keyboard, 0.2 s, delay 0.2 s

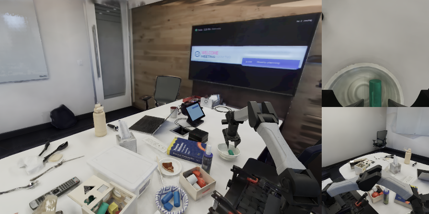R 494 592 899, 19 91 37, 98 -16 -12, 43. Camera 669, 1 34 94, 100 -3 0

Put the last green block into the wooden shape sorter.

> f1
